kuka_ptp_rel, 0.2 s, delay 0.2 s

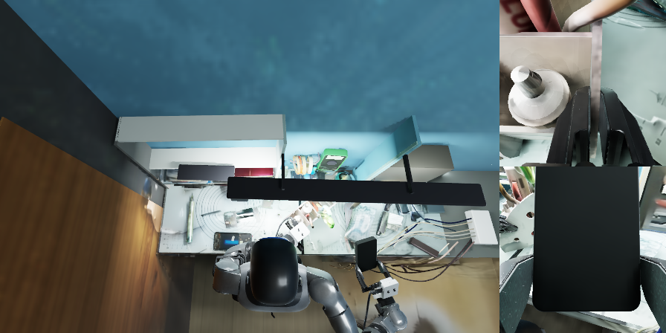R joints 62 -38 -29 8 76 -36 76, 47 -338 154, 93 29 -23, 29 -96 -1, 71. L joints -31 4 -61 -25 -45 59 48, 179 -144 63, 52 -66 -54, -79 -61 -1, 5. Camera 54 54 1105, 35 2 -94, 2 -100 -2

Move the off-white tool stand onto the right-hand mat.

R: GRIP(54.4)
L: PTP_REL {A1 0.03, A2 -0.16, A3 0.12, A4 0.09, A5 0.23, A6 0.18, A7 -0.20}
L: GRIP(0.0)
